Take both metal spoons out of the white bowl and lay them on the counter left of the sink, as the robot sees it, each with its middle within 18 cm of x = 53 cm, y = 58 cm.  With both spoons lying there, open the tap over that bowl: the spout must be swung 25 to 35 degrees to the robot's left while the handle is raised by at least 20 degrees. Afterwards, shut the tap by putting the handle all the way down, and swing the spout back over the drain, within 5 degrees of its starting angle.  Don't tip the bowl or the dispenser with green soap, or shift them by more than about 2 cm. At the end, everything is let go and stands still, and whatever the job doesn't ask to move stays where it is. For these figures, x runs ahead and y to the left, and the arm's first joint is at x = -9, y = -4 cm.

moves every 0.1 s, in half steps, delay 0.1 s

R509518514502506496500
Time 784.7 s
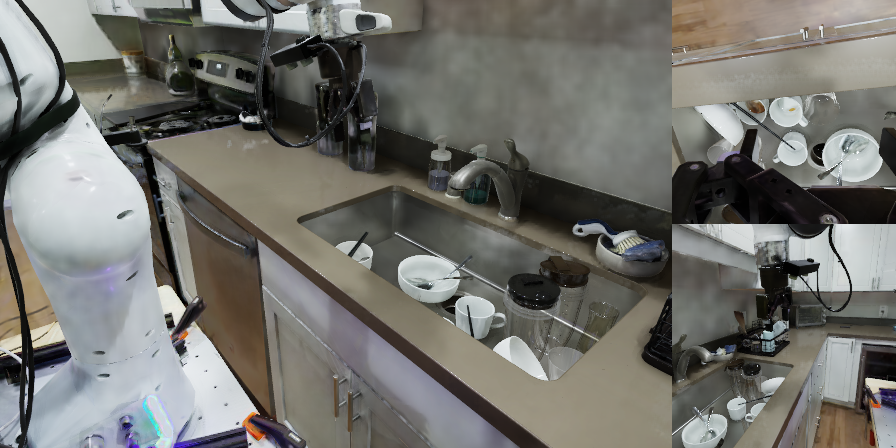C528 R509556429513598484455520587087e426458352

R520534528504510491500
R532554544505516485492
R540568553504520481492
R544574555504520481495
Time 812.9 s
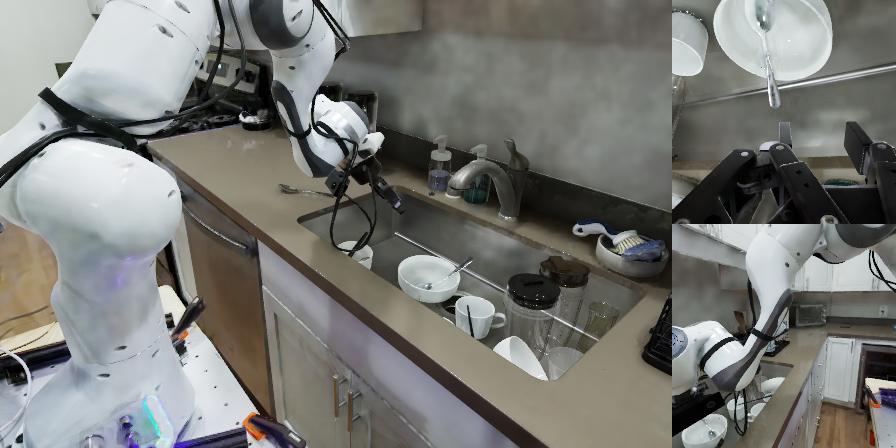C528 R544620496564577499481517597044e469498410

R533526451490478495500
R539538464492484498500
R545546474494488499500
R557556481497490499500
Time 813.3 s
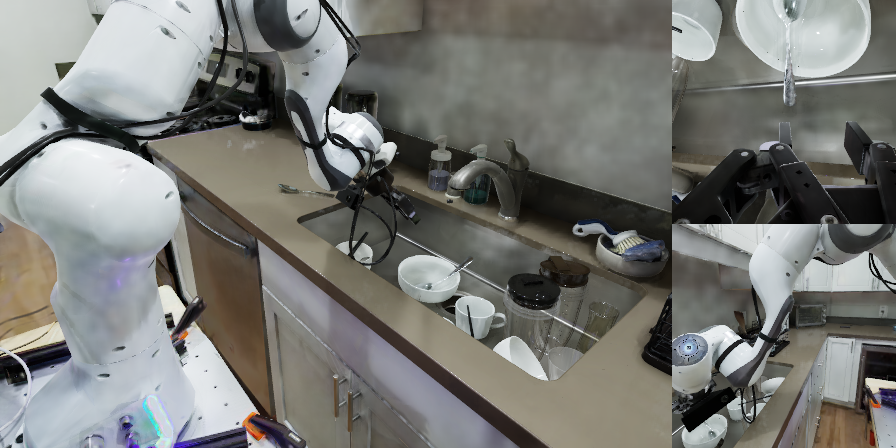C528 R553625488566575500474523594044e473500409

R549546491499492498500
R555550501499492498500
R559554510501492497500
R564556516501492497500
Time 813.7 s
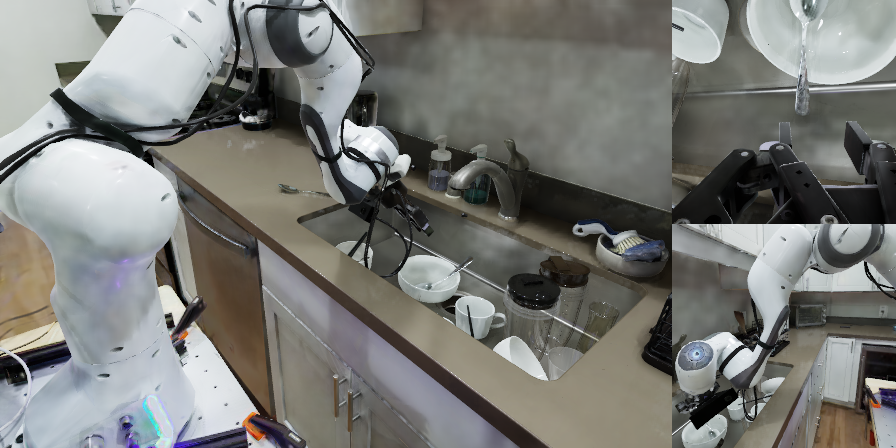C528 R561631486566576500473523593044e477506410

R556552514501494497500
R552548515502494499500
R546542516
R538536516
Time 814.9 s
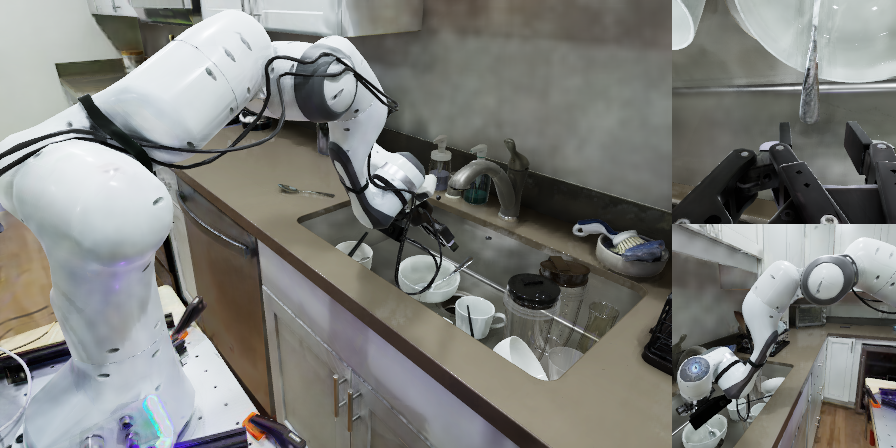C528 R577643488567574501472524593044e484523411

R502514506
R496512505
R495508503
R493508504
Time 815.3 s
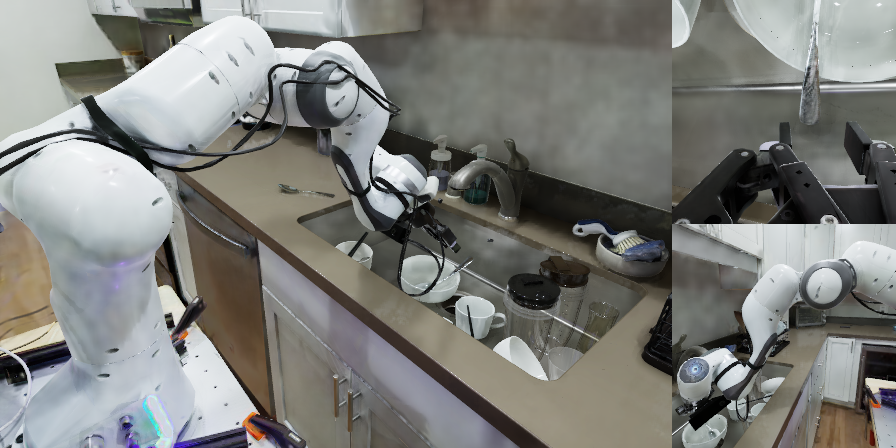C528 R578644488567574502472524593044e485525411

R492508503
R494506502
R497504499
hold
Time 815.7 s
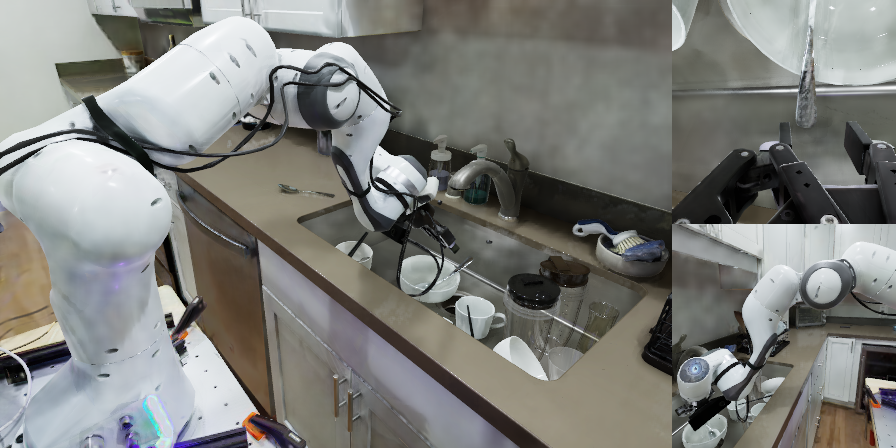C528 R578645489566575502471523593044e485526411

hold
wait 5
R514512500
R530526502501500497500
R545540505501498494500
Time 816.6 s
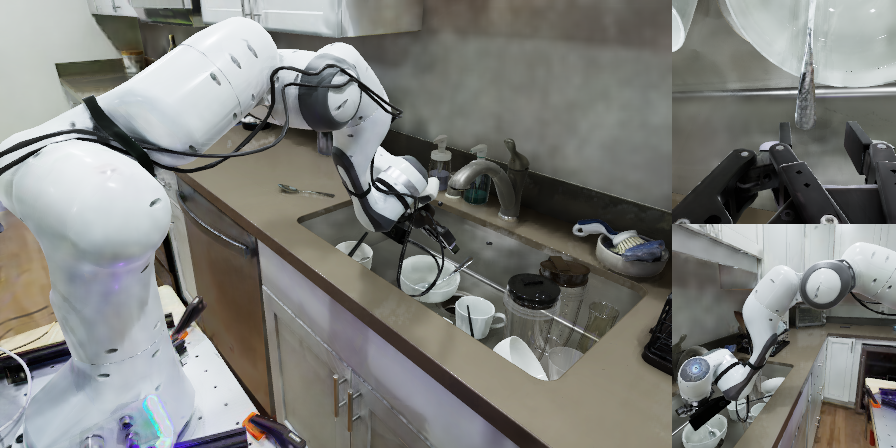C528 R578646489566575503470523593044e486528410

R556552507502498492500
R563558510502496492500
R565560513504494491500
R556548514504496491500
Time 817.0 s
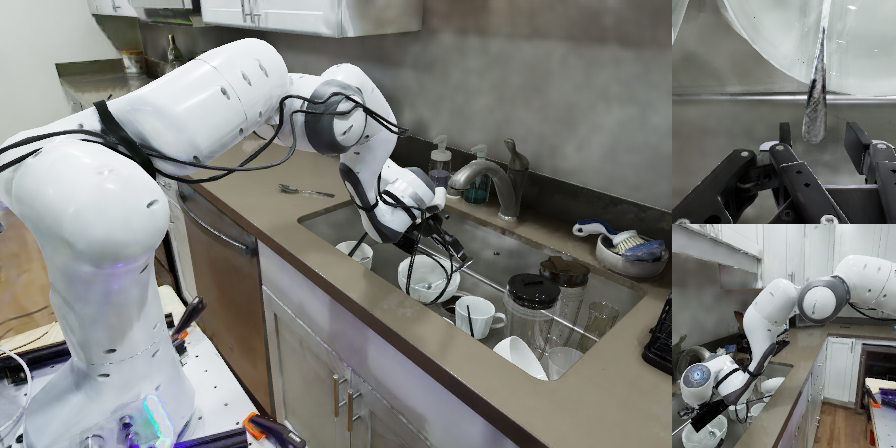C528 R584652488567574503470523593044e488536410

R546536516503496493500
R534522516501498494500
R523512518
R516504514503500498493
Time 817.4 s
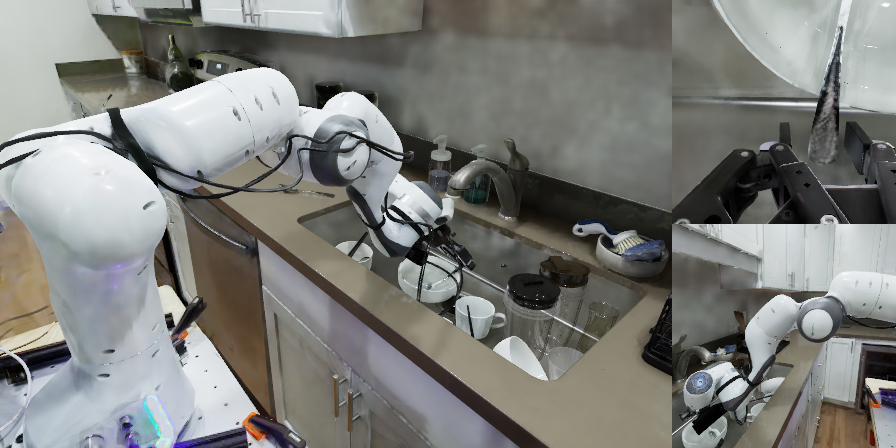C528 R590658488569572504469524592044e490546408

R511502510502500499493
R507502507502500499488
R506502506502502499493
R503502505500502500466
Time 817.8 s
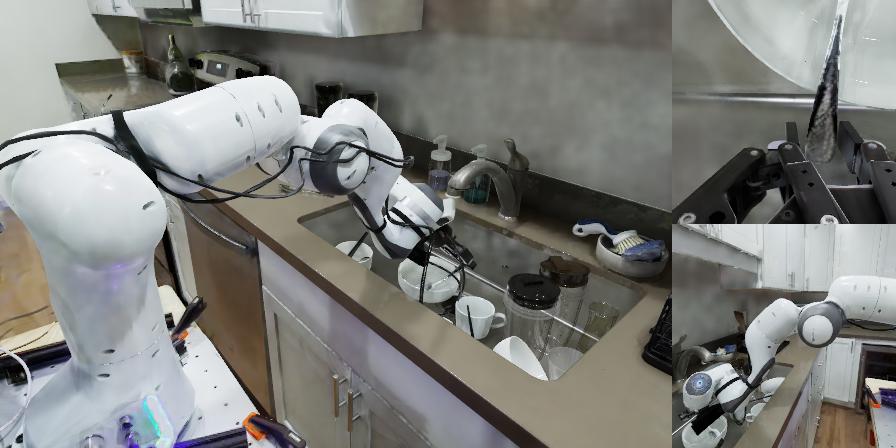C528 R591658490570572505469524592029e490550408

R502502503500502500471
R501502502500502500474
R500502500500502500478
R502502499500500500478
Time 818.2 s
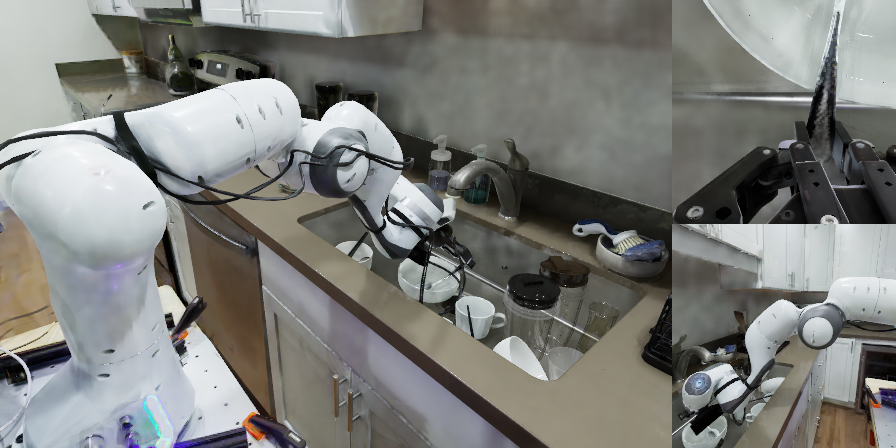C528 R592658490569572505469523592021e489550408

R499502498500500500478
hold
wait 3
R501474497490506495490
R500448496479512489490
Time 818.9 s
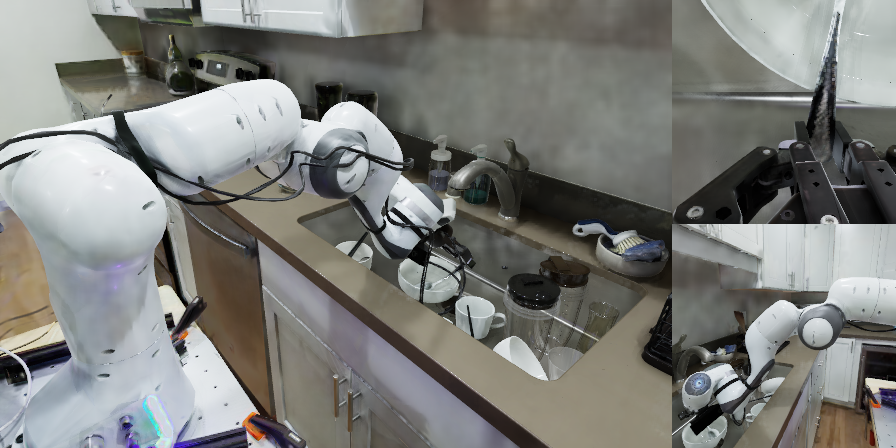C528 R592658490570572505470523592021e489551408

R498418497467518485490
R493392504463520483490
R474372519471516488490
R457364529480510491490
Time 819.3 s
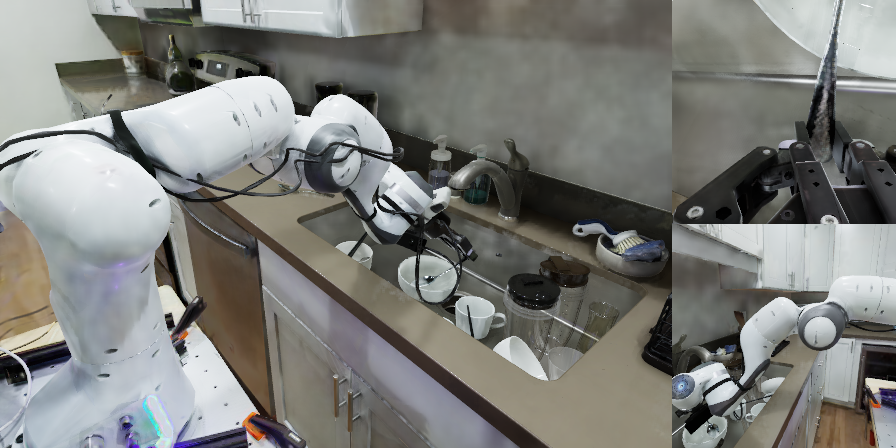C528 R592650490574567490479537590021e486549411

R465398520490504495490
R477432500493502500490
R487464482494502502490
R492480476494504502490
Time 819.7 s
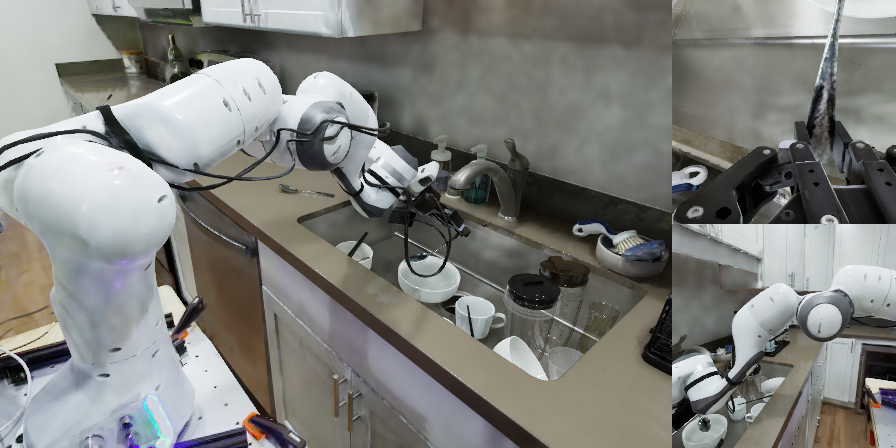C528 R588638496576564486482542589021e482543415

R493484478
R494482483
R493482485
R491488486
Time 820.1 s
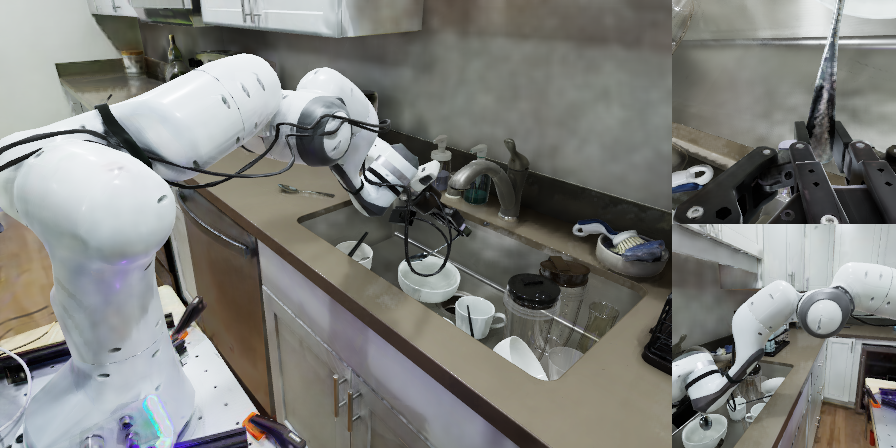C528 R588636494576564484483543589021e482540415

R491500489
R490506492
R493510497
R497508499
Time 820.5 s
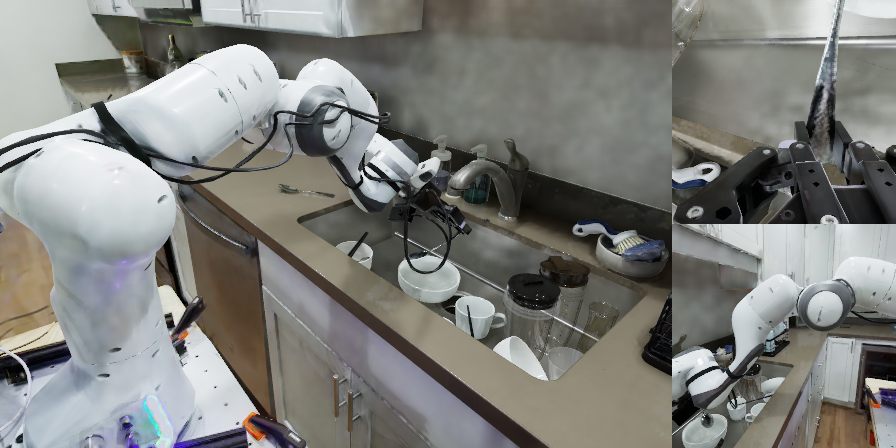C528 R587635492575564483483544588021e482537415

hold
R502500503
R505498504
R505498504
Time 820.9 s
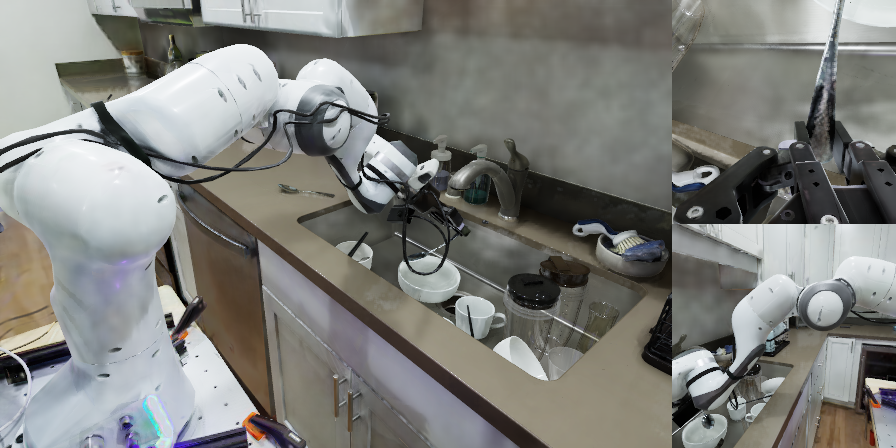C528 R586636492575564483483544588021e482537415

R505498504
R505500504
R503500505
R503500505
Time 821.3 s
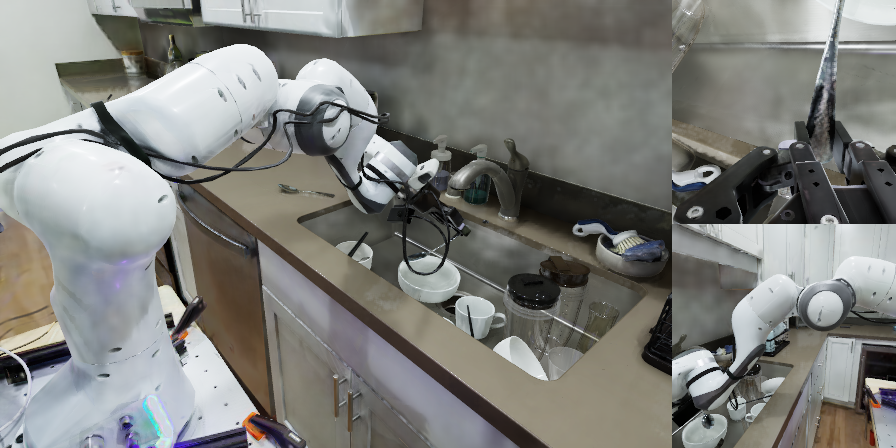C528 R587635492575564483483544588021e482537415

R502500503
R502502503
R501504502
R501504502
R501504502
R482486509501502502490
R462466515502504503490
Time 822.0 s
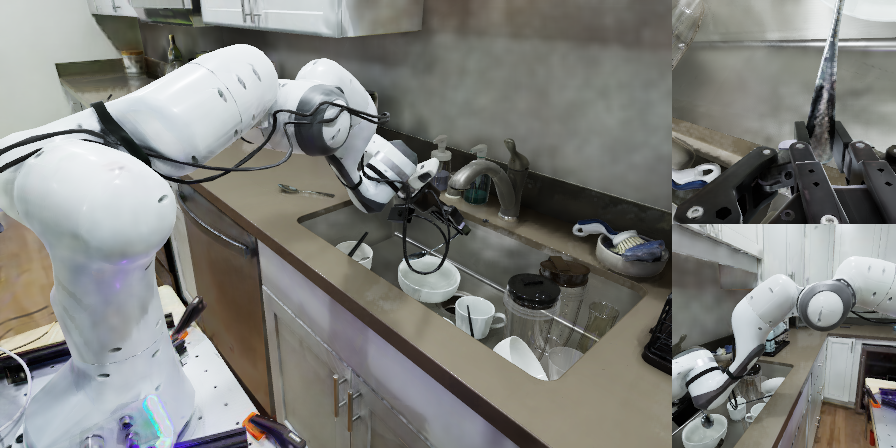C528 R587635493575564483483544588021e481536416

R429438526505508504490
R404414532505510504490
R383398531504510507490
R371394527505512508490
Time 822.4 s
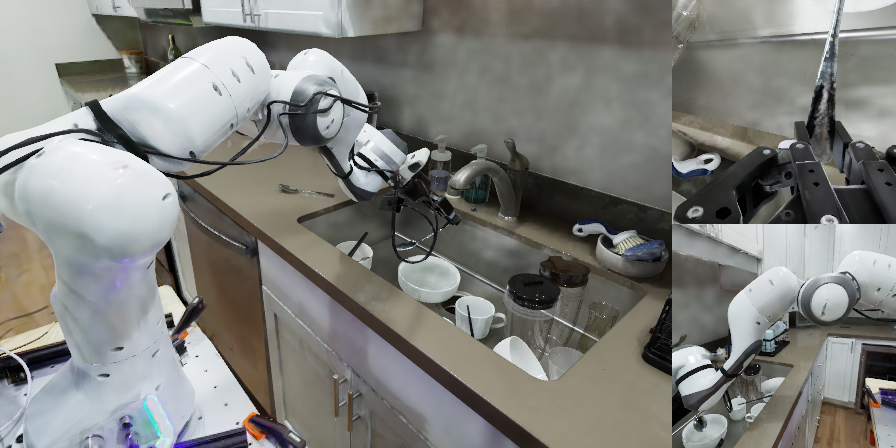C528 R579628499575564483486541590021e478532417

R366396520505512511490
R366402516505512511490
R376420510504510510490
R387436505503508508490
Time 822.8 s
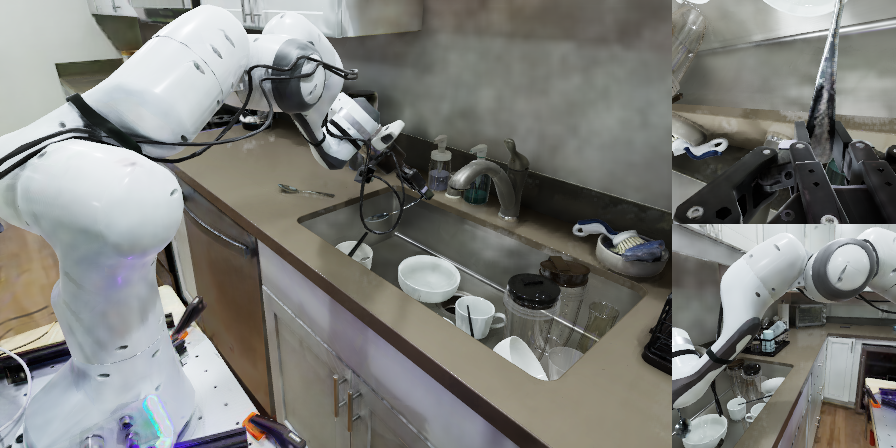C528 R562614507572567481490537592021e471520420

R395448502503508508490
R425466493502506506490
R426472495505510508490
R422474500509516511490
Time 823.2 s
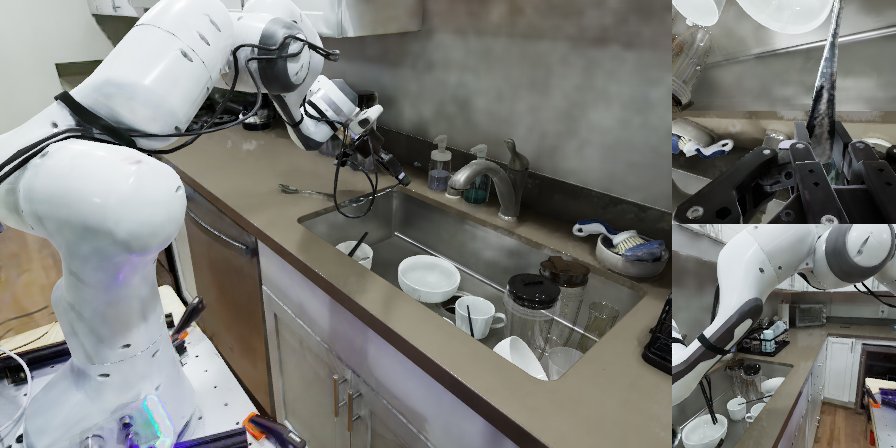C528 R547606511569570479494534594021e465513420

R409472505512520511490
R427474504508516509490
R423476509511516510490
R419482513512520511490
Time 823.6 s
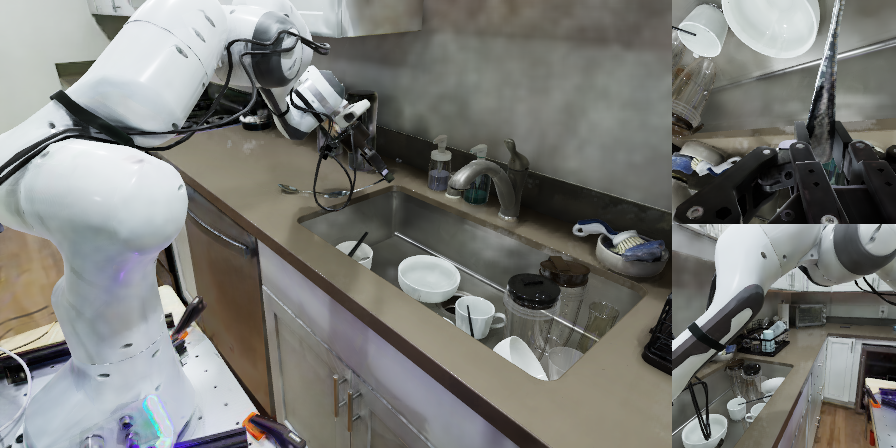C528 R537605513564574478500529596021e462511421

R410484519515524512490
R431484515511518510490
R428488517511518510490
R425494519511520510490
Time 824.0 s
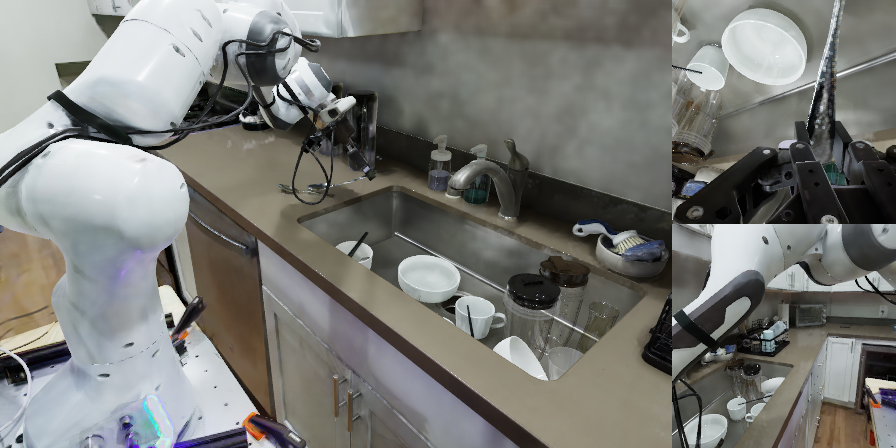C528 R524604516557579476509523597021e459511422

R415498523514522510490
R435498520510518508490
R431500522513518509490
R428504524514520510490
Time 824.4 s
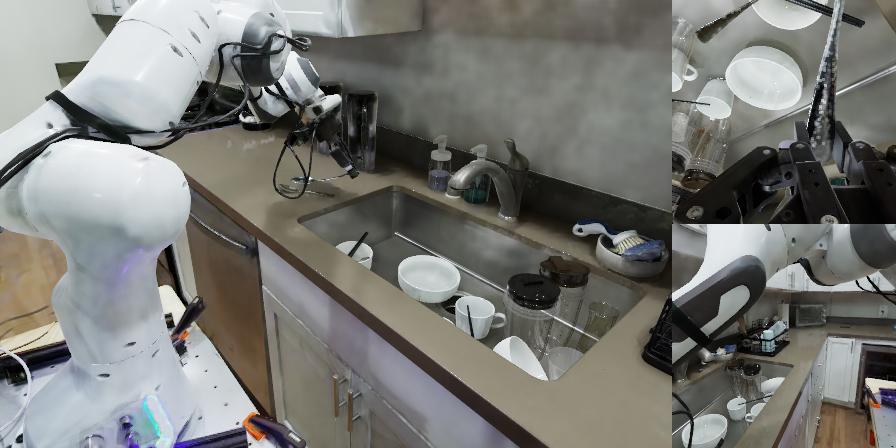C528 R514604518551582476517518597021e457511423

R418506528515524512490
R436502522511518510490
R433502525511518510490
R427504527514522510490
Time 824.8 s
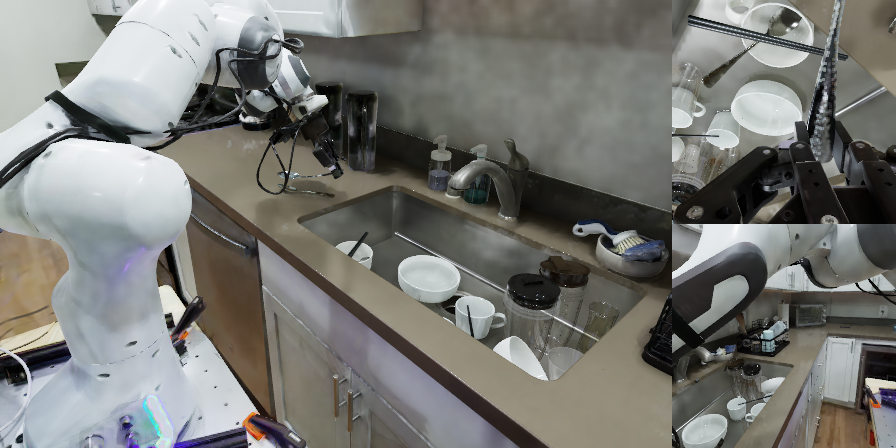C528 R503605522545586476525513596021e454512424

R417506529515526512490
R437502523510520508490
R438512525510518508490
R434524527513520509490
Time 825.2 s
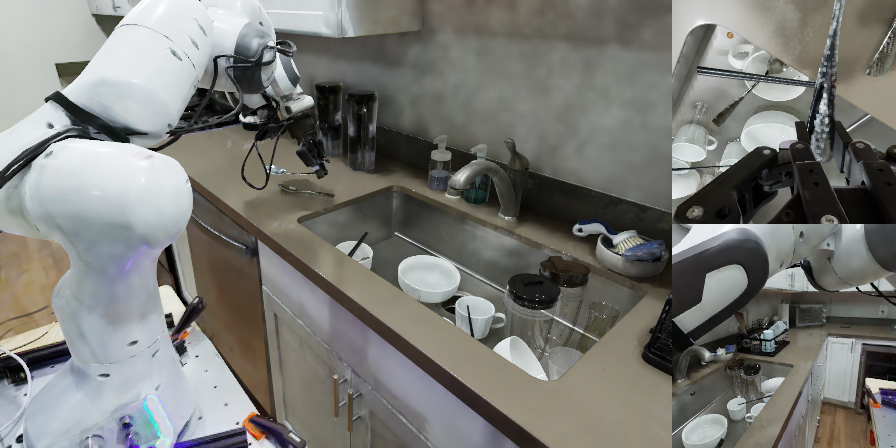C528 R491606525538590478535508593021e451514425

R447526524511518510490
R460542523509512506490
R473550521505506504490
R482552521
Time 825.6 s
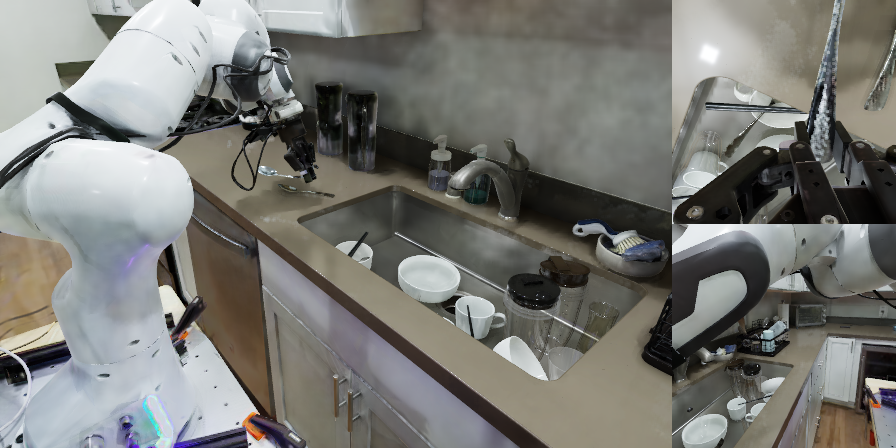C528 R483612527534591478541507591021e450518427

R488552522
R495544522
R499534522507500500490
R501522521507500500490
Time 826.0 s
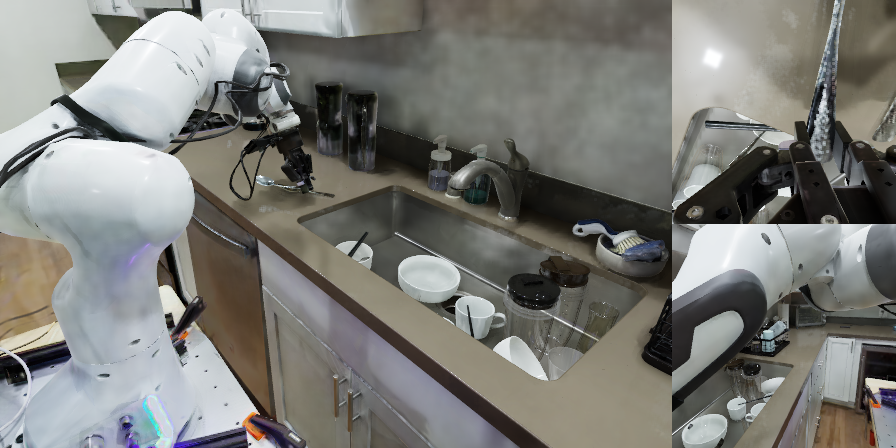C528 R481620528533591477542508591021e449524429

R503516519507500500490
R505512518506500498490
R503514517506500498490
R503516517506500498490
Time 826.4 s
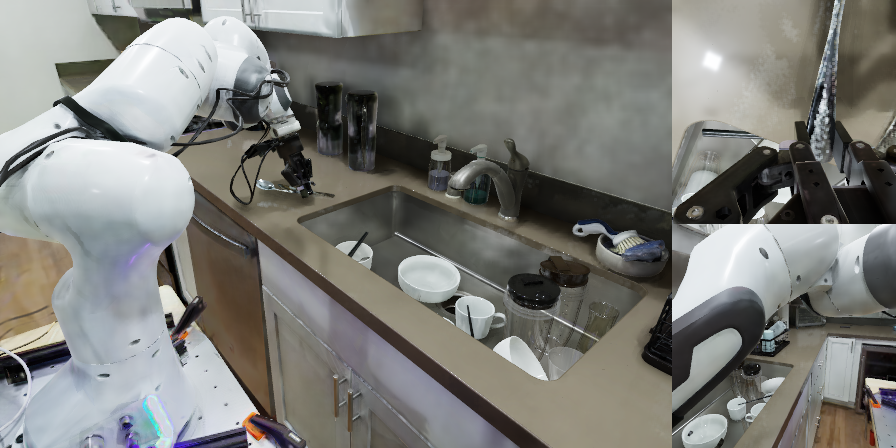C528 R481623528533592477542508590021e449526429

R503518517506500498490
R506512517506500498490
R506506517506500498490
R506500517506500498490
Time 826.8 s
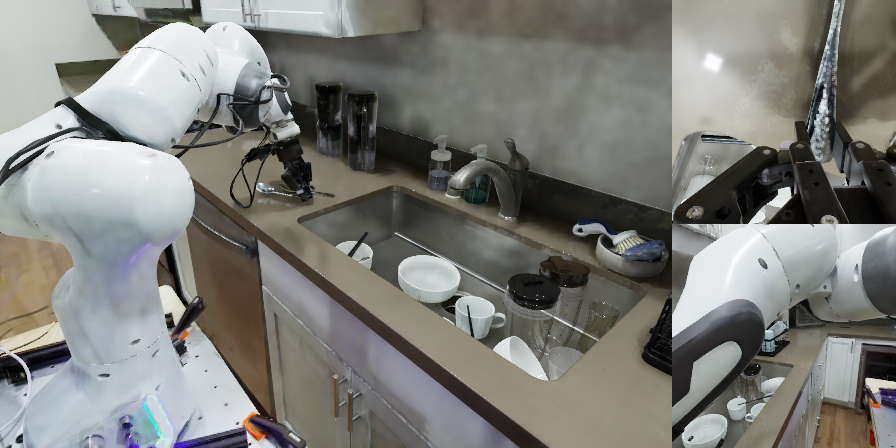C528 R481625528532592477542508590021e449528429

R506498517506498498522
R507496515506498498522
R506498513506498498522
R506498510504500500514
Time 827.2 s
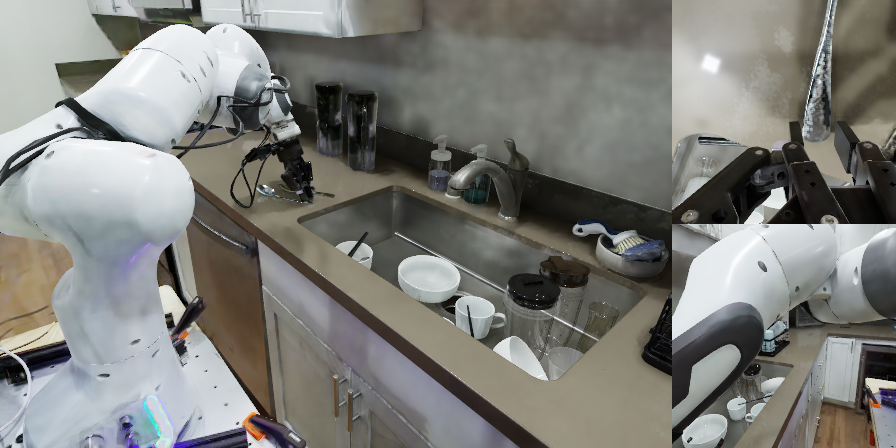C528 R481625530532592478542507590038e449529430

R506498506502500499505
R504498502
hold
hold
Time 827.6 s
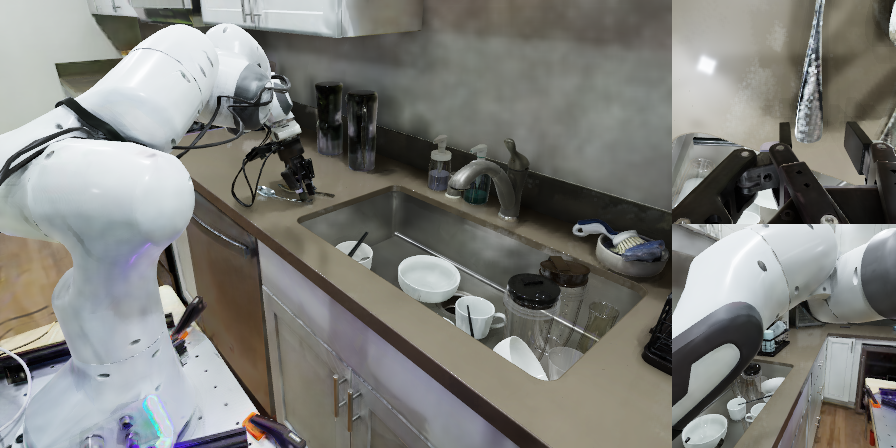C528 R482625530533592479542506591044e449529430

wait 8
R501472497
R504446495
R511406484
R520374468
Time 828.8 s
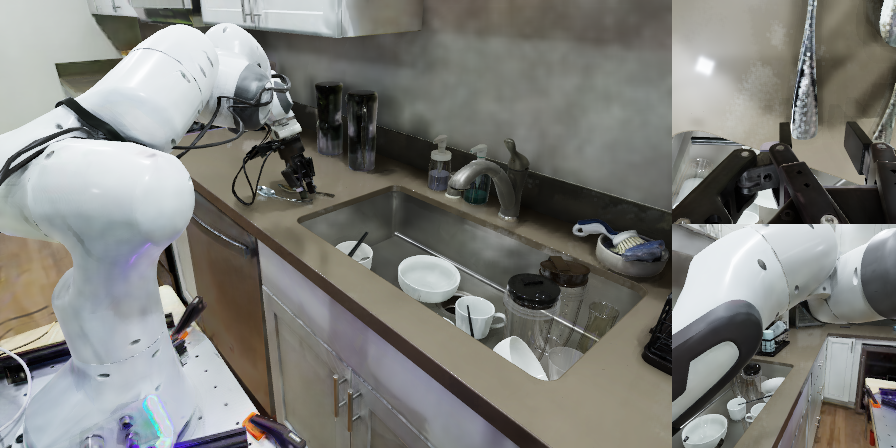C528 R482623532533592480542504590044e449527429

R546370442496486498500
R570380420494472494500
R580408409495466492500
R577432404496466493500
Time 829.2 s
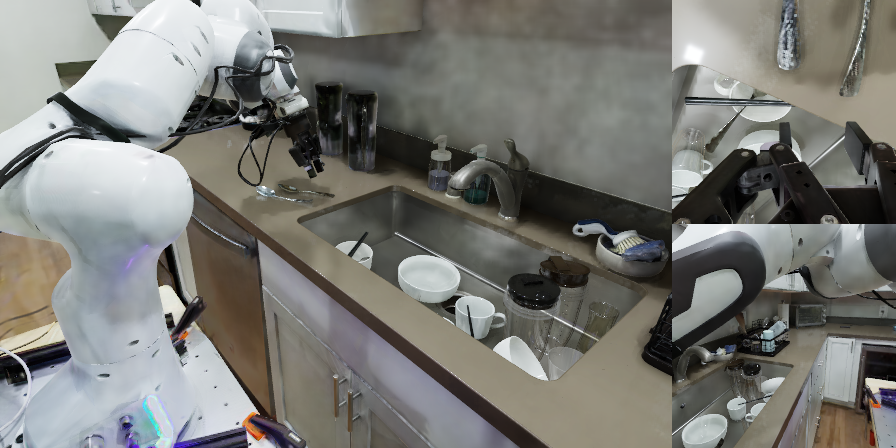C528 R491606530537592484537501593044e452515425

R567450404496466493500
R562456407496466493500
R561456409496466493500
R561454412497466492500
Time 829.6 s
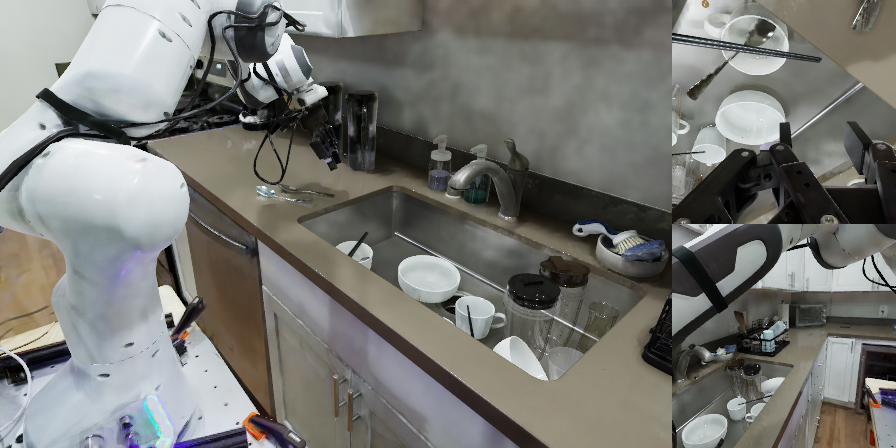C528 R505598522544590491522500598044e457499416

R562452414497468492500
R562450414497468492500
R560450415497468492500
R561452417497466492500
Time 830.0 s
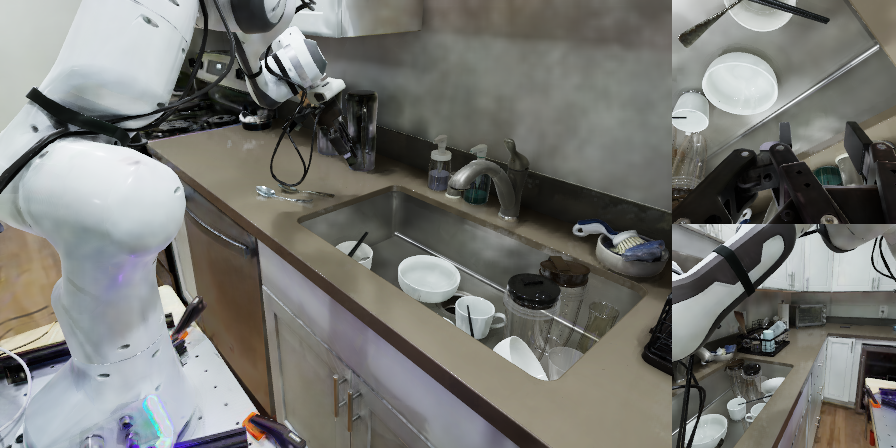C528 R515592516548588497510498600044e460490409

R561452417497466492500
R559454418499468491500
R559456418499468491500
R558456419499466491500
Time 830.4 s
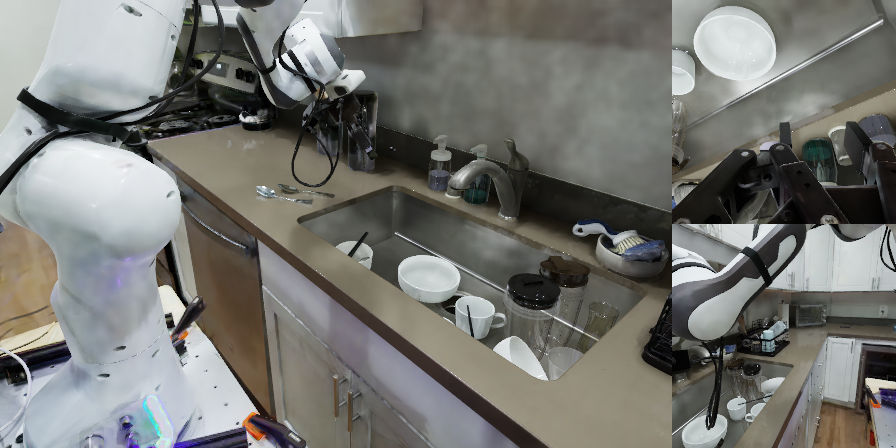C528 R528586509552585505495498600044e461483401

R556458420497466492500
R558462419497466492500
R558464419499464491500
R554468421499464491500
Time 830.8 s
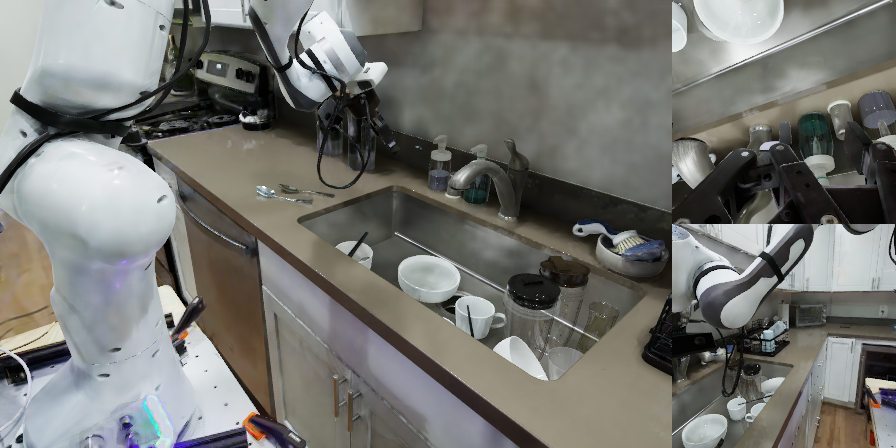C528 R540580502555582513480497598044e463478394

R555474418498470494507
R555478418498474494507
R554480421498478494500
R554486421498478494507
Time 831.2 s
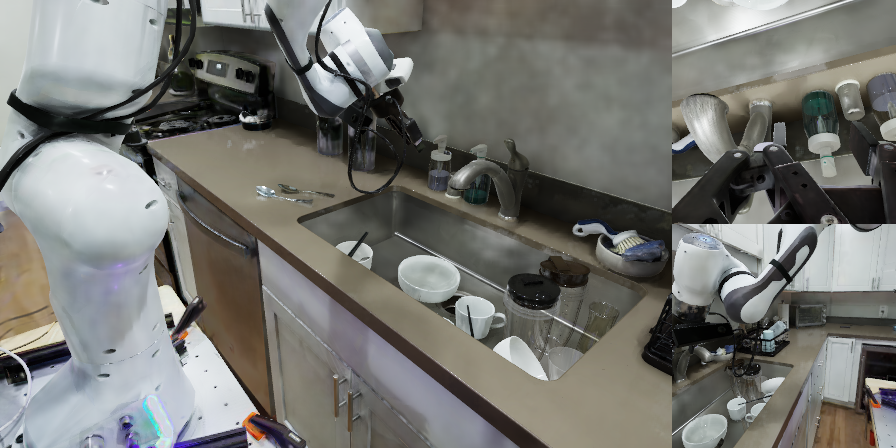C528 R553576492556580522466498594051e466475387

R554492421498478497507
R549496424498480497505
R532498438498484497500
R521498447499486498507
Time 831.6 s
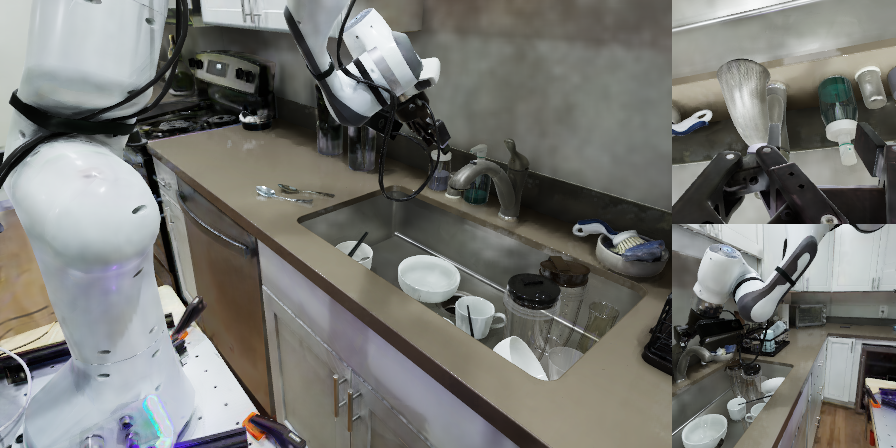C528 R563575485556578526459499591058e469475384

R513500456499486498507
R512500459499488498505
R510502460499490498500
R508502464499490498500
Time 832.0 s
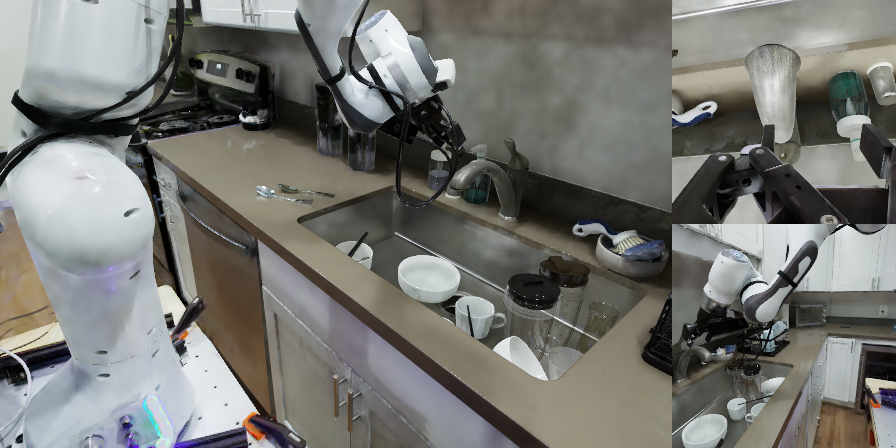C528 R569575480556577529455499589065e471475381

R504504469500490500500
R504504472500490500500
R502506473500492500500
R500508474500492500500
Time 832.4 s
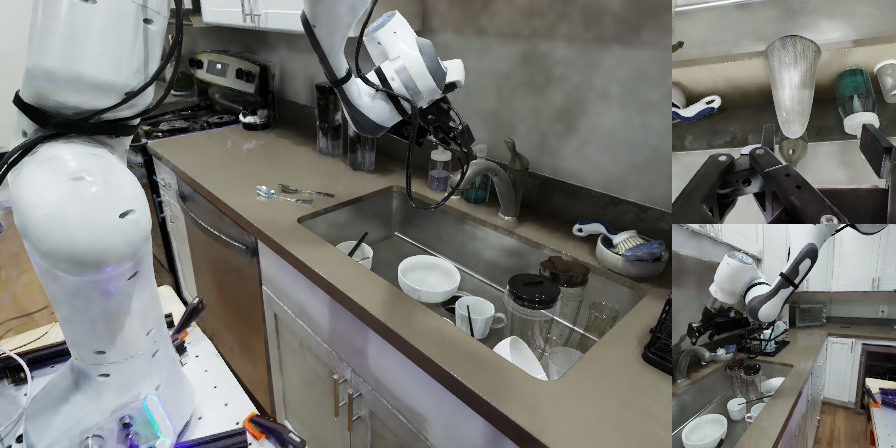C528 R572575477557577531453500588065e472475380

R500508477498492501500
R494508480498494501500
R492506484
R488504489
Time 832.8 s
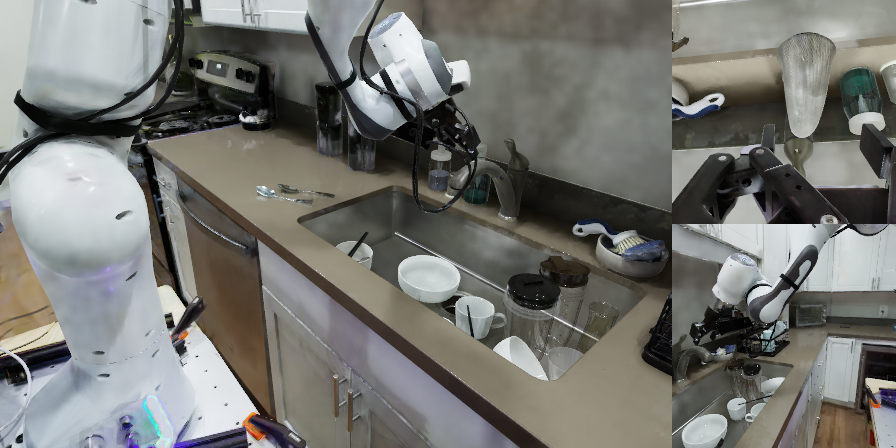C528 R573575475557576531451501587065e473475380

R486504490
R486504490
R486504490
R488504489
R491502489
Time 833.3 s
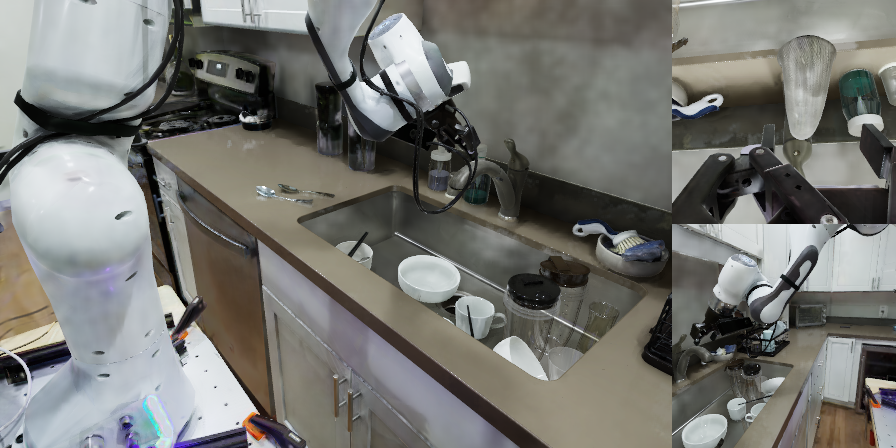C528 R573576475556577532450501587065e473475379

R492498491
R492494495
R493492497
R496494498
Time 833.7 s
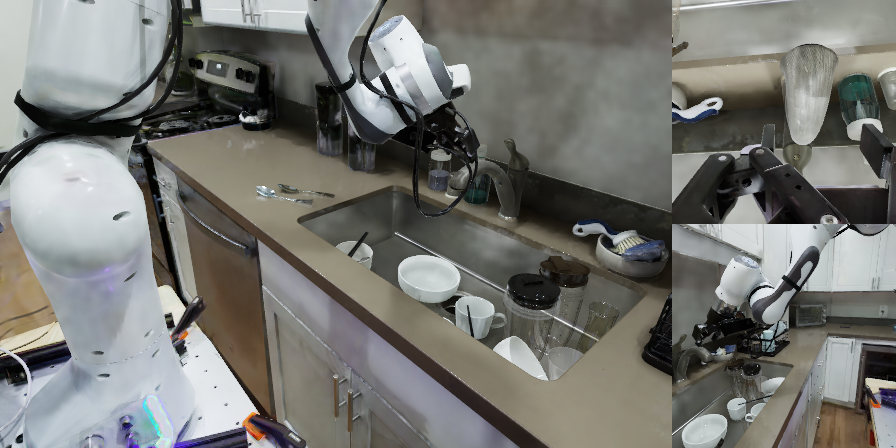C528 R572576474555577532449500586065e473475379

R499496498
hold
hold
hold
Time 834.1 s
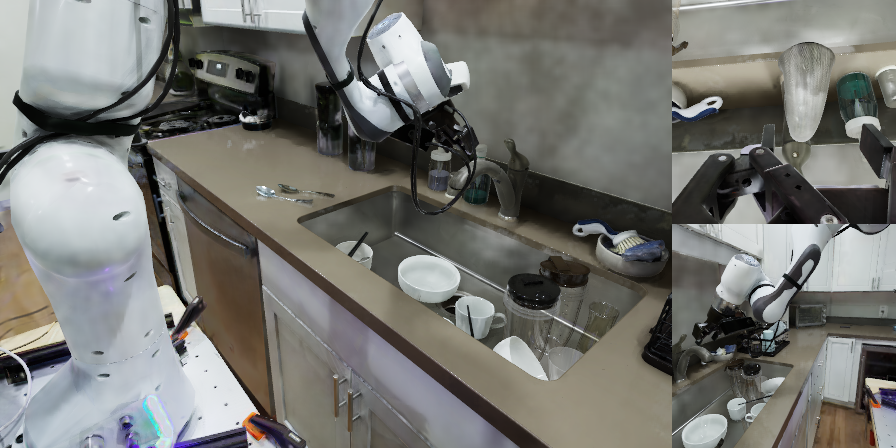C528 R572575474555577532449500586065e472474378

hold
R516520507
R528538515
R544560524
R560576535
R566580548502502499500
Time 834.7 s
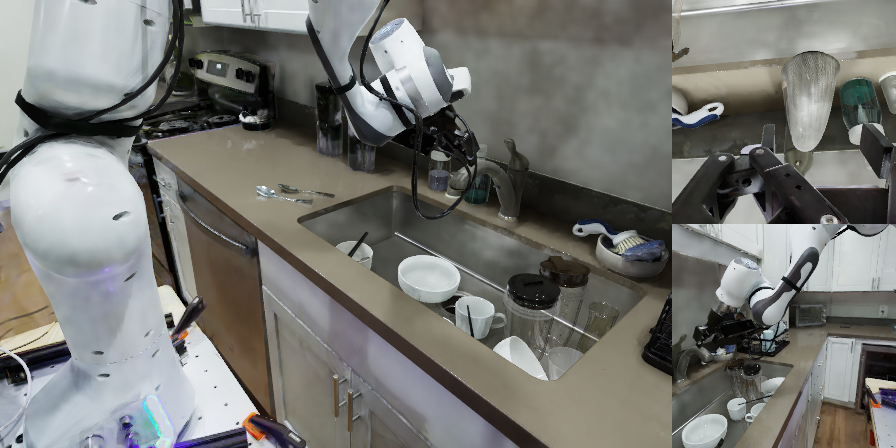C528 R574580474554578531450500587065e475477381

R562578560502504496500
R539554577504510495500
R516532589504516495500
R503514599501524494500
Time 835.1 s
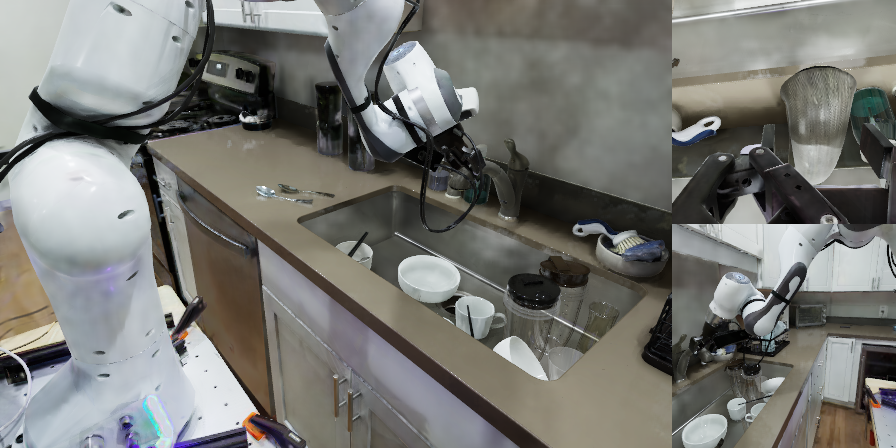C528 R578589479554579530453499588065e479483386

R500504594500528493500
R505502579500524493500
R511504571500522493500
R517506560501520494500
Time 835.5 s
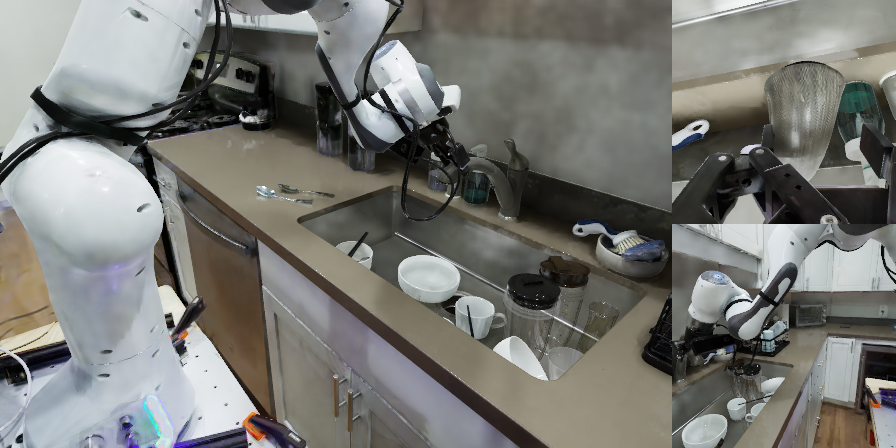C528 R575589490557578524462500593065e478487393

R520508554501518494500
R520508547501516494500
R518508543501514494500
R518508540501512494500
